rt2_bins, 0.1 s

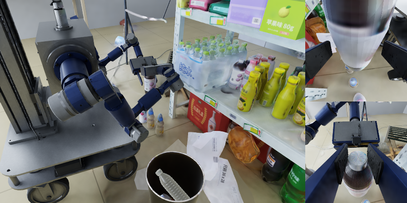R 405 151 487, 7 93 -35, 100 -7 0, 31. L 407 174 385, -2 -86 -50, -100 2 0, 86. Camera 6 -865 998, 31 76 -56, 93 -38 0

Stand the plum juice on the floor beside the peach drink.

0 128 128 128 128 128 128 255 128 125 126 128 128 128 2
